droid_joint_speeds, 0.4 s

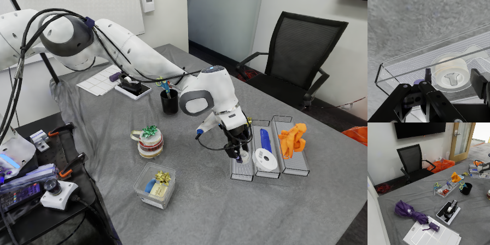R joints -3 78 -43 -65 39 148 30, 683 -467 28, 14 -40 -91, 95 31 1, 57. Camera 255 -730 624, 41 62 -67, 81 -58 -4

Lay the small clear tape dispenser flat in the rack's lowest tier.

[0.00, 0.00, 0.00, 0.00, 0.00, -0.01, 0.00, 0.75]
